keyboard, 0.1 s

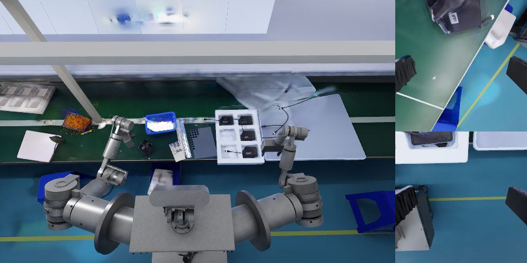R 495 1308 555, 3 100 -4, 100 -3 0, 96. L -461 1392 671, 5 100 -4, 47 -6 -88, 96. Camera 1563, 1 87 49, 100 -1 0

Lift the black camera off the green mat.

L> d9 f8 w9 e6
